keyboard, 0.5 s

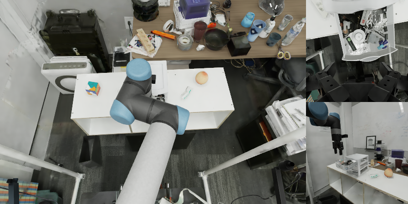R -44 768 351, 0 100 -1, 99 0 -11, 85. Camera 1303, 0 89 45, 100 0 0

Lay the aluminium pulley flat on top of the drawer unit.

> d2 f8 w8 q1
